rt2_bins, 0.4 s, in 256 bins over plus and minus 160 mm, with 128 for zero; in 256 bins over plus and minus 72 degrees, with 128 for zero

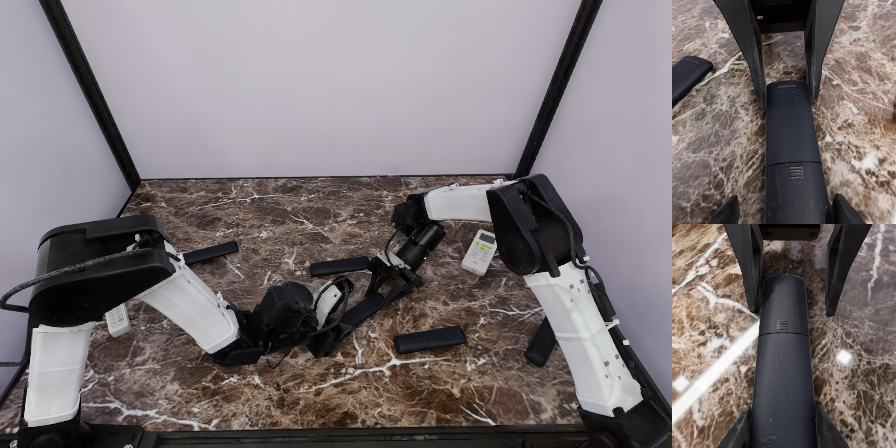R 301 -86 14, -52 61 -60, 76 65 0, 37. L 246 -11 13, 53 -67 -52, -79 -61 -2, 56. Camera -174 -20 663, 73 3 -68, 4 -100 -1

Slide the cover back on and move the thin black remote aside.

0 126 129 130 127 128 128 255 118 142 146 131 129 129 99
